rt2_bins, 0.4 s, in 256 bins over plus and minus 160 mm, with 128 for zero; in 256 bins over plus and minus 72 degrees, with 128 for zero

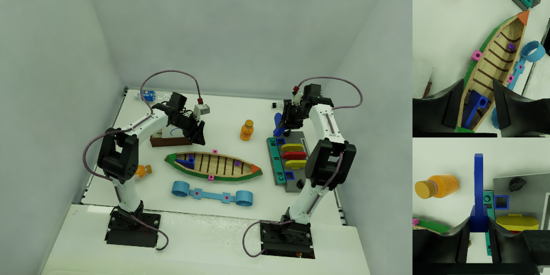R 437 -304 161, 46 23 -86, -2 -97 -26, 28. L 337 65 149, 9 -78 -61, -81 -41 41, 49. Camera -195 21 944, 56 2 -83, 7 -100 2

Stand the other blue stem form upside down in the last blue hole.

0 126 123 97 120 126 132 255 105 142 103 143 102 85 112
